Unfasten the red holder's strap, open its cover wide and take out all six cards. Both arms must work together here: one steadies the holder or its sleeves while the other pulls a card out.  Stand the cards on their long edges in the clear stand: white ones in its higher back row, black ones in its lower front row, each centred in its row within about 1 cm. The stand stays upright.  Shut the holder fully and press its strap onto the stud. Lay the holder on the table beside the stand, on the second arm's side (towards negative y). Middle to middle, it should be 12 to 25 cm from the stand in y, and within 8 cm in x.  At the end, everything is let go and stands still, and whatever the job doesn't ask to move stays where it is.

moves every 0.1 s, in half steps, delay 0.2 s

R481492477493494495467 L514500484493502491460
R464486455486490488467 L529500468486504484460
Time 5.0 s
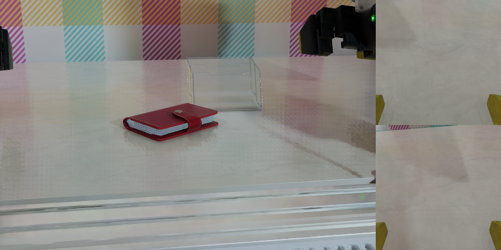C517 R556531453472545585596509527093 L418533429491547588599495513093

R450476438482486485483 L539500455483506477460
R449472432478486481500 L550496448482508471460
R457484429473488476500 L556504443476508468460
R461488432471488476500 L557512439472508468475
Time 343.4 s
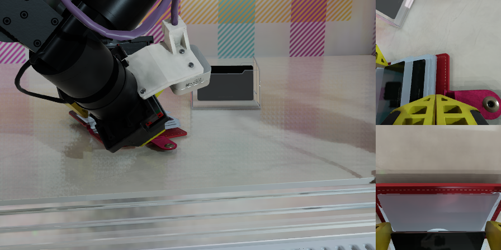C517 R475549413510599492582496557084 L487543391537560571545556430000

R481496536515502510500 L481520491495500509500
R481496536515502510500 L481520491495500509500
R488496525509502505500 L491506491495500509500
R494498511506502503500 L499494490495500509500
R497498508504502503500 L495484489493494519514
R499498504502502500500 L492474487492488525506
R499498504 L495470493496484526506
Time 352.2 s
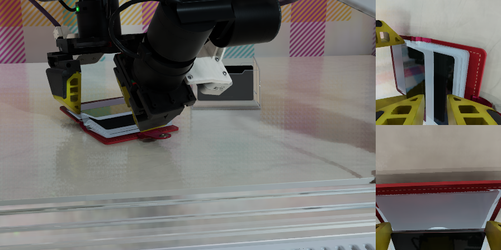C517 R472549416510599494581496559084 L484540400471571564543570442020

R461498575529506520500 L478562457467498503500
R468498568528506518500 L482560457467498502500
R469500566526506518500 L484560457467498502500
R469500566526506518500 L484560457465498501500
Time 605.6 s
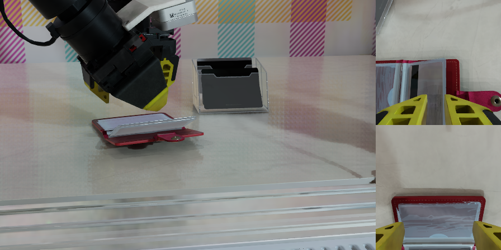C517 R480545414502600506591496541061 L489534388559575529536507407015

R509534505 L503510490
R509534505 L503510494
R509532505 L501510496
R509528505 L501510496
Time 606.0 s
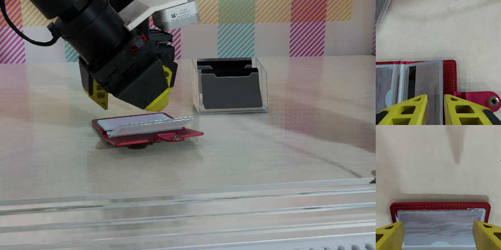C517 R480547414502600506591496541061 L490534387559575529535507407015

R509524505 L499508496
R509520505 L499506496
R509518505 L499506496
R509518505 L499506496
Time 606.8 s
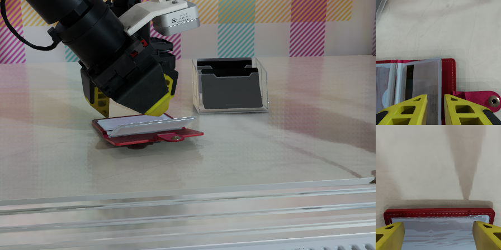C517 R480550414503600505592496539061 L490535387559576528535507407015

R504504501
R504504501
R504504501
R506504499 L500502500
R506504499 L500506500
R506504499 L500508500
R506504499 L500510502
R506504499 L502508502
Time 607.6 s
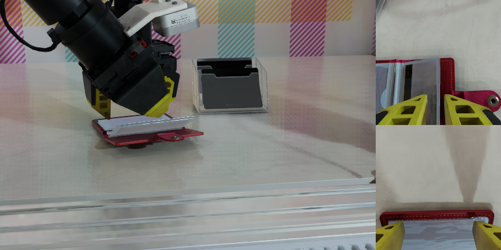C517 R480550414502600505592496539061 L490536387559576528535507407015

R506504499 L502504502
R506504499
R506504499
R506504499
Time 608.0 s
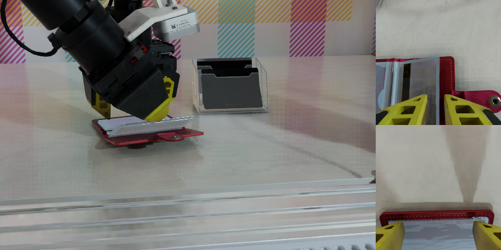C517 R480550414502600505592496539061 L490537387559576528535507407015

R506504499
R506504499
R506504499
R506504499
R506504499
R506504499 L498500502
R506504499 L497502504
R506504499 L497502506
R506504499 L497502506
R506504499 L497500508
R506504499 L497498510
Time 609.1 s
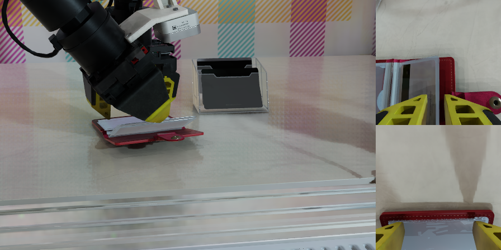C517 R480550414502600505592496539061 L490537387559576527534506406015

R506504499 L494496511
R506504499 L496494514
R506504499 L496490514
R506504499 L496488514
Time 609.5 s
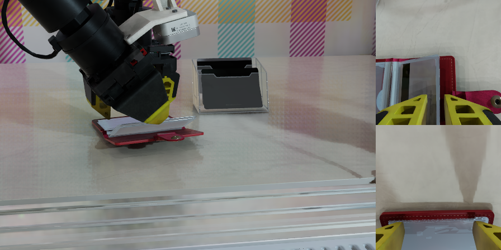C517 R480550414502600505592496539061 L490538387559576527534506406015

R506504499 L496484514
R506504499 L498482514
R506504499 L498482514
R506504499 L498482514
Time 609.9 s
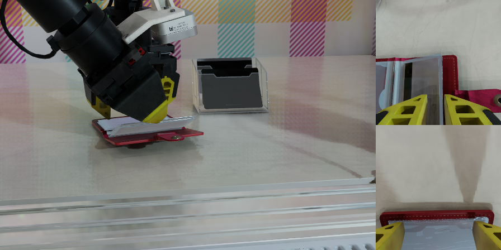C517 R480550414502600505592496539061 L489538388560576526534506406015

R506504499 L498482514
R506504499 L498482514
R506504499 L498482514
R506504499 L498484512
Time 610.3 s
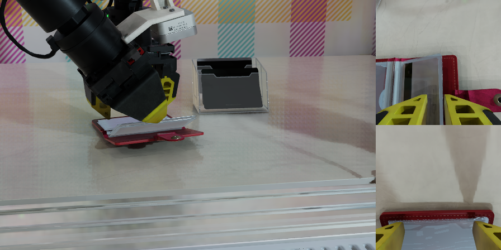C517 R480550414502600505592496539061 L489537388560576526533506406015

R506504499 L498486512
R506504499 L499490510
R506504499 L499492508
R506504499 L499492506
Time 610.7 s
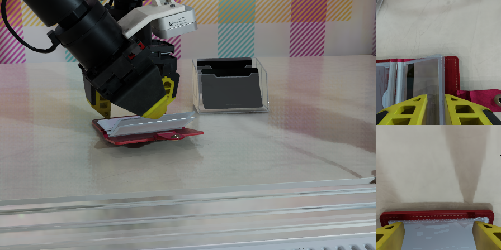C517 R480550414502600505592496539061 L489536388560576525533505406015

R506504499 L499494506
R506504499 L499496504
R506504499
R506504499
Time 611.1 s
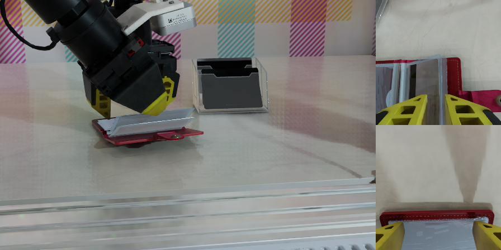C517 R480550414502600505592496539061 L489536389560576526534506406015

R506504499
R506504499
R506504499
R506504499
R506504499
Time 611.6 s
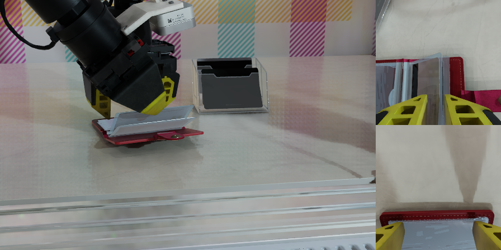C517 R480550414502600505592496539061 L489536389559576527535507406015

R506504499 L499496506506502503506
R506504499 L496494512509502505506
R506504499 L496494516514500512500
R506504499 L496492516518500517500
R506504499 L496496514521498521500
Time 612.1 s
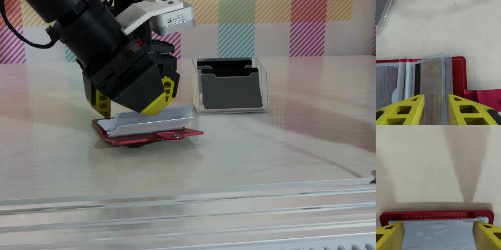C517 R480550414502600505592496539061 L488535391558576530535511407020

R506504499 L495498507521500521500
R506504499 L491504507519498523500
R506504499 L488502510519496525500
R506504499 L488502510521496523500
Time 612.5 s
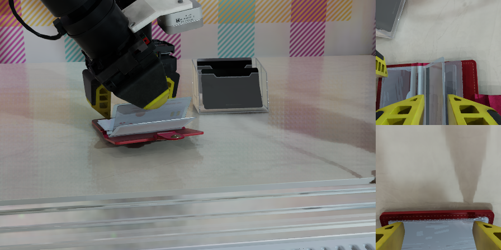C517 R480550414502600505592496539061 L489534392551577538533523409020

R506504499 L488504510521496523500
R506504499 L487510508521494525500
R506504499 L489510509521494525500
R506504499 L489512509519494523500
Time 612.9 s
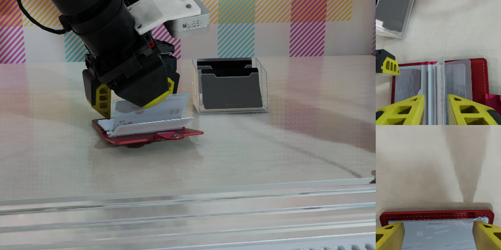C517 R480550414502600505592496539061 L489533394543577548532536412020

R506504499 L490514511519494521500
R506504499 L490518511516494518500
R506504499 L493520509514496516500
R506504499 L493520505509496511500
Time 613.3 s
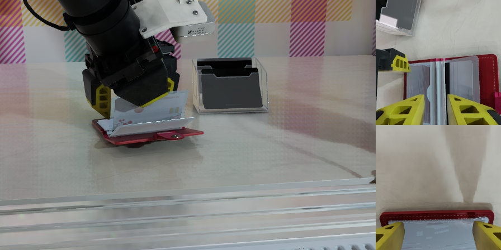C517 R480550414502600505592496539061 L488532394537575555530546417020

R506504499 L494520501505498509500
R506504499 L494522499503498508500
R506504499 L494524497501500508500
R506504499 L495526495499500508500
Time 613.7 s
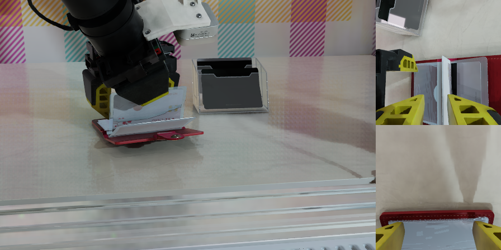C517 R480550414502600505592496539061 L488531395534573560530551420020

R506504499 L495524495497500506500
R506504499 L495518495
R506504499 L495512495
R506504499 L497508495
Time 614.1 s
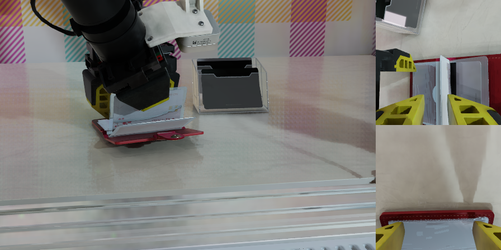C517 R480550414502600505592496539061 L488533395532573560529552420020

R506504499 L496506497
R506504499 L498504498
R506504499
R506504499
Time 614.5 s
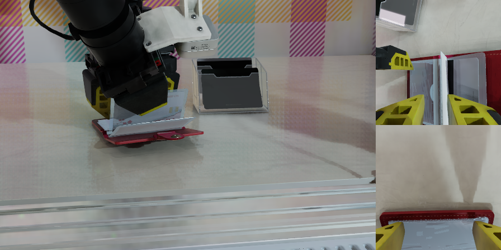C517 R480550414502600505592496539061 L488534395532574559529552420020

R506504499
R506504499 L501504496504500503487
R506504499 L499510492508500503487
R506504499 L499510494508500503494
R506504499 L495504505512496504500
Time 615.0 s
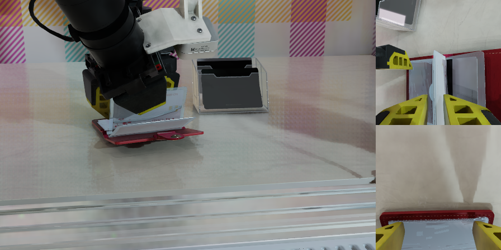C517 R480550414502600505592496539061 L488535393532574559527552419006

R506504499 L492498513517496506500
R506504499 L492498513523496509500
R506504499 L492498515527496510500
R506504499 L492500517529496512500
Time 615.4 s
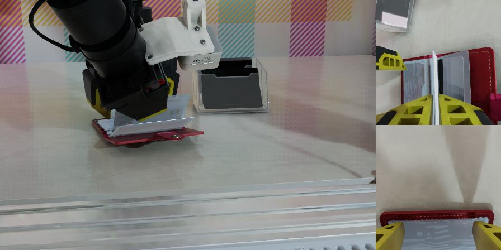C517 R480550414502600505592496539061 L489536392532571563526557422004

R506504499 L489500519529496512500
R506504499 L491500519529496512500
R506504499 L489502521527496512500
R506504499 L489500523521494509500
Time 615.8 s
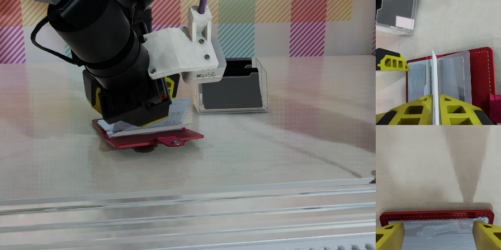C517 R480550414502600505592496539061 L489537391530565570523567429004

R505504497 L489498523513494508500
R505504497 L487496520509494507500
R505504497 L485496518507494505500
R503504496 L486496516507494505500
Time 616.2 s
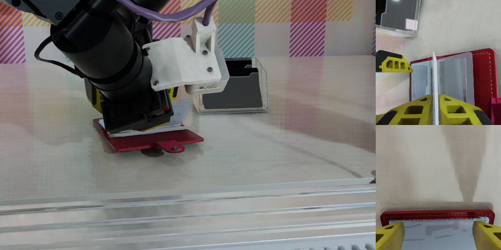C517 R481550415502600505592496538061 L489538392529561574521571433004

R503504496 L486496516507492505500
R503504496 L486496516505492505500
R503504496 L486496516505492505500
R503504496 L486496516505492505500
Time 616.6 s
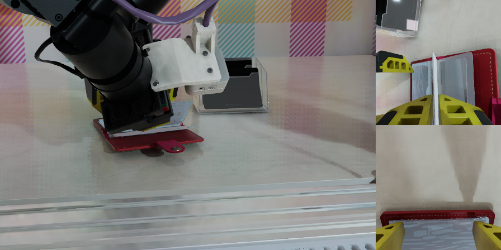C517 R481550415502600505592496538061 L489538392529560574521572433004

R503504496 L486496516505492505500
R503504496 L486496514505494505500
R503504496 L488498512503494505500
R503504496 L493498507
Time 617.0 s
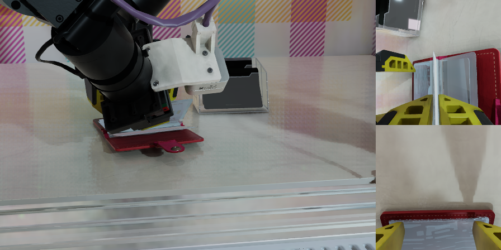C517 R481550415502600505592496538061 L489538393528559575521573435004

R503504496
R503504496 L504498499
R503504496 L505498497
R503504496 L505498497
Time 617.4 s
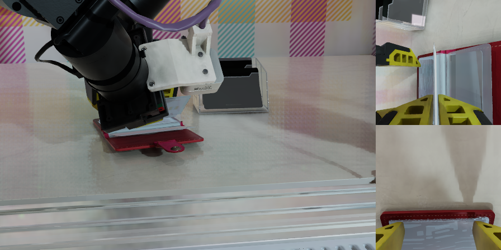C517 R481550415502600505592496538061 L487538394525559577522574437004

R503504496 L504498499497498504500
R503504496 L504498501499494508500
R503504496 L504500503503494508500
R503504496 L501500504507494507500
R503504496 L504502503511496506500
R503504496 L504502503514498504500
